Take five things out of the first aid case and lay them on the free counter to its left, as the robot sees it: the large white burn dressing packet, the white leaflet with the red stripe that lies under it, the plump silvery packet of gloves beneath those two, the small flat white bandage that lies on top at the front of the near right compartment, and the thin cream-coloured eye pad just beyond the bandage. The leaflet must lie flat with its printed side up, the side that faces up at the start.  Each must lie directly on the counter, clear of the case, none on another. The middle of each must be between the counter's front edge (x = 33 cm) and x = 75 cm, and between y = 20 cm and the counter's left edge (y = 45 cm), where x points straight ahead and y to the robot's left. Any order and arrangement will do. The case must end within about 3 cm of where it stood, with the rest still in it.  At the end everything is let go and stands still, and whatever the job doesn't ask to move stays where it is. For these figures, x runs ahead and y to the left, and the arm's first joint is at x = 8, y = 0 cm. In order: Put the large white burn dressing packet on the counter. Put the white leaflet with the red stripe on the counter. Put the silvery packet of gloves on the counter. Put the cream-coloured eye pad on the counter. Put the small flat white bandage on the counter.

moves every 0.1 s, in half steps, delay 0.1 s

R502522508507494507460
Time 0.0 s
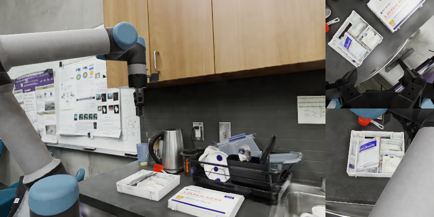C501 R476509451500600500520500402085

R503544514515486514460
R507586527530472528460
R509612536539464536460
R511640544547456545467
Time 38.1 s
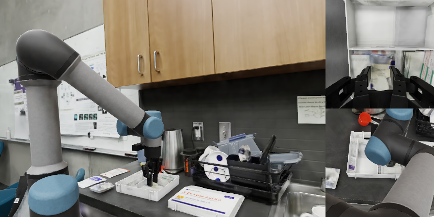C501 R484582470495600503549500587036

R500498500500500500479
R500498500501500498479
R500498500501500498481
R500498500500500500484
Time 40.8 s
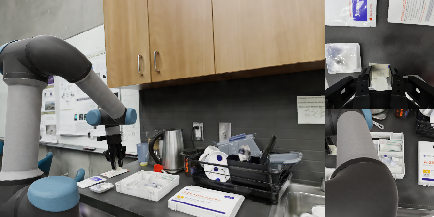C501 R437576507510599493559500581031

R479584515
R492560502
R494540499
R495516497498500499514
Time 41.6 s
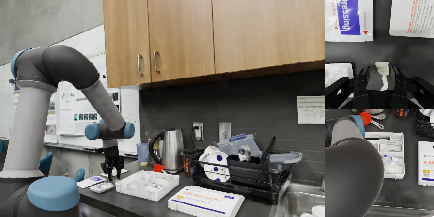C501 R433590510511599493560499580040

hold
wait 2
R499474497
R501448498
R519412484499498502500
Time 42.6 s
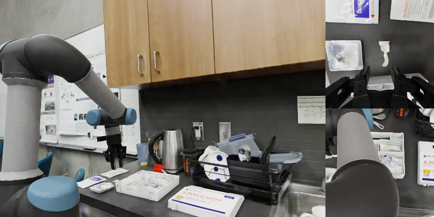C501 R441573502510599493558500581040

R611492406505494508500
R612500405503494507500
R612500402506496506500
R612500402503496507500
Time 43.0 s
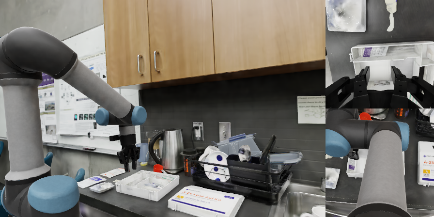C501 R461572485505600495555501583040

R610500401505494508500
R608502404503494507500
R604504407504494505500
R577514432
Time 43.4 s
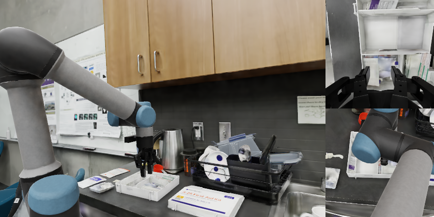C501 R481572467501600498552502585040

R550524453502498504500
R519518481
R509508489
hold
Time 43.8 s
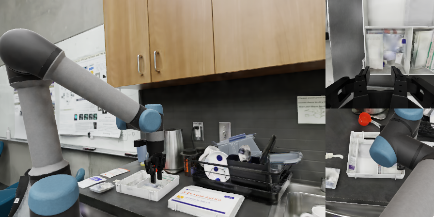C501 R490575459499600499551502586040

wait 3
R502512504
R505524508
R505536508
R501538505
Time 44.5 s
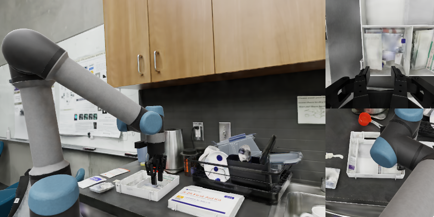C501 R490578460499600499551501586040

R499532502
R497524501
R500512504
R504506509
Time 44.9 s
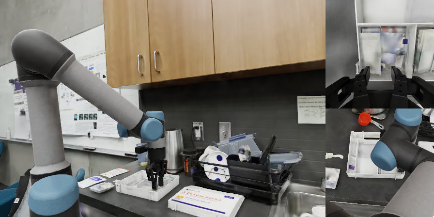C501 R491583460499600499551501586040

R506502513
R506502513
R503494511497500501500
R501484505
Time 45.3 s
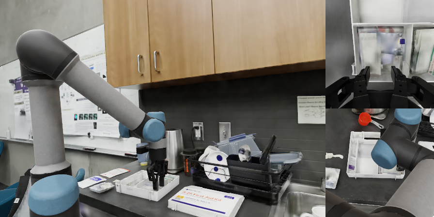C501 R491583462499600499551502586040

R494486491491500504500
R486494480489500507500
R488504481490500505500
R493506489
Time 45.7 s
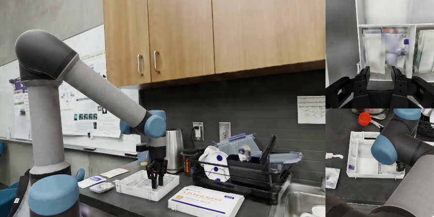C501 R490582460496600493551508586040

R499508495
R498510496
R499508497499500502475
R501504498499500502475
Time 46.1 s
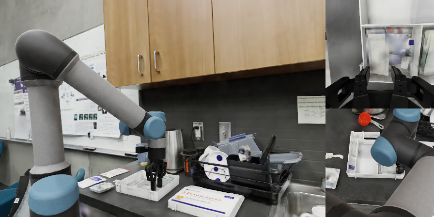C501 R489583459496600492551509586039

R500500500500500500477
R500500500498500499489
R500482500498500499489
R500462500500500500489
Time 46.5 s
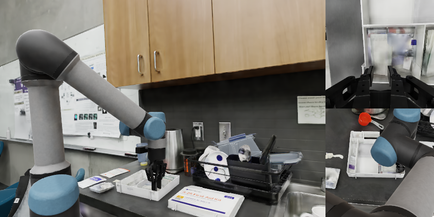C501 R489583459495600492551509586026

R500444500
R502438501
R502458501
R502480501
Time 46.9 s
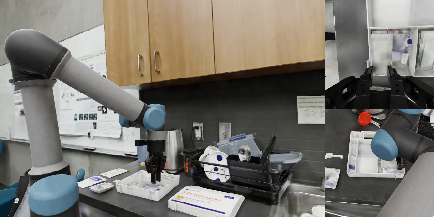C501 R489574459495600492551509586026

hold
hold
R485498524
R472498546
R445496586501504498490
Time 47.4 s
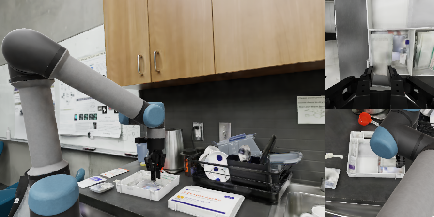C501 R488573461495600492551509586026

R432496608503506499490
R418496626504508498490
R418498626504506498490
R418498626504506498490
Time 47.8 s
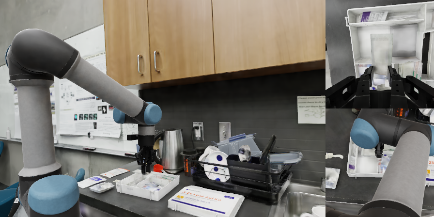C501 R476572480496600494554507584026

R418498626503506499490
R419502624503506499490
R418508623503506499490
R436540597503506499490
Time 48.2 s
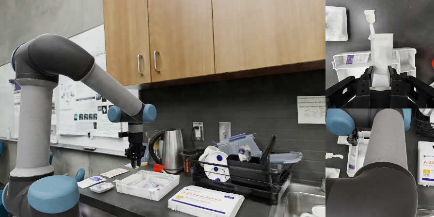C501 R461572503497600496558505581026

R452570571
R476588535
R486588515
R495564501
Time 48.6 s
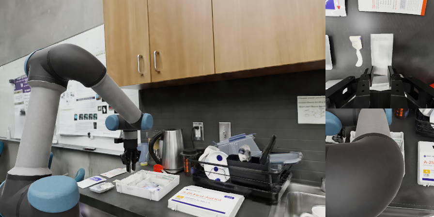C501 R454583515498600497560503580026

R496542500
R496518500500500500514
R497512498498500499514
R497506498498500499514
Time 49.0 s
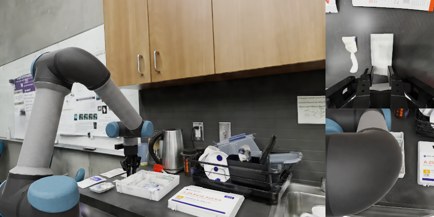C501 R454589515498600498560503580030

R497506498500500500505
R496504500
R496504500
hold
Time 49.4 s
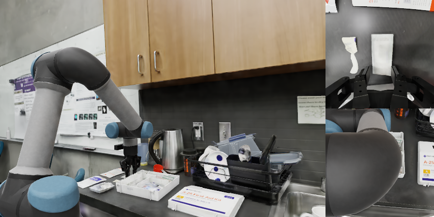C501 R453590515498600498560503580040

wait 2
R500470500
R498440499
R500396500
R500372500
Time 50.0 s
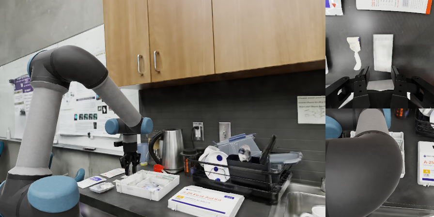C501 R453583515498600497560503580040

R501380503
R502406501
R502452501
R500476500
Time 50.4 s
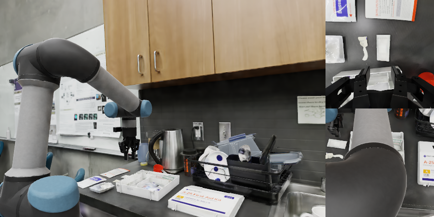C501 R453565515498600497560503580040

R502496501
R502496501
hold
hold
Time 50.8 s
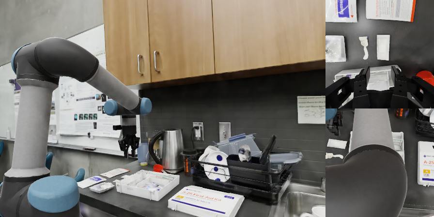C501 R453563515498600497560503580040

hold
hold
hold
hold
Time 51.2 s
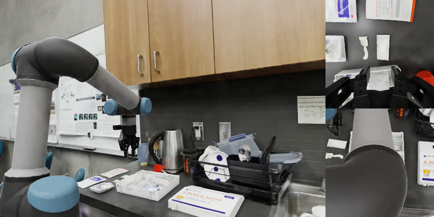C501 R453563515498600498560503580040

hold
hold
hold
hold
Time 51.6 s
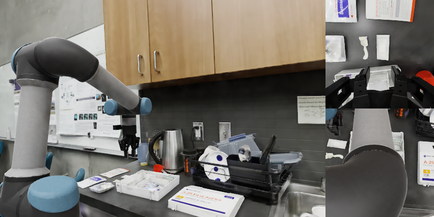C501 R453563515498600498560503580040

done
